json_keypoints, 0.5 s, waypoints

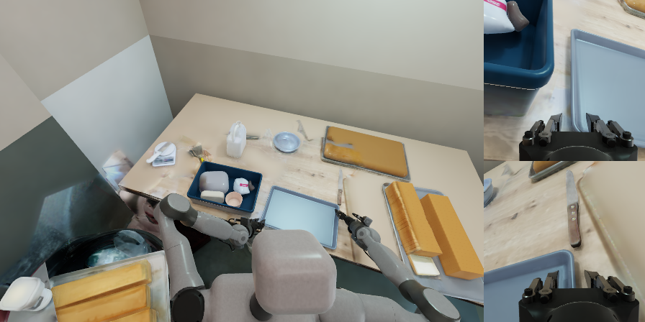R 510 -556 20, 77 1 -64, -33 -85 -41, 41. L 464 -78 22, 60 -48 -64, -34 -88 34, 39. Camera -73 71 1213, 64 -3 -77, -2 -100 2
{"right": {"points": [418.3, -556.9, 97.3, 520.4, -530.0, 32.8, 500.4, -581.8, 8.1]}, "left": {"points": [392.8, -20.2, 99.7, 454.4, -103.4, 32.4, 474.2, -52.1, 12.4]}}

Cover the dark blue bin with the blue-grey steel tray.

{"right": {"points": [418.6, -558.3, 95.7, 513.8, -548.2, 22.7, 507.3, -565.3, 14.6]}, "left": {"points": [393.7, -20.5, 98.9, 461.7, -86.4, 24.5, 468.4, -68.8, 17.7]}}
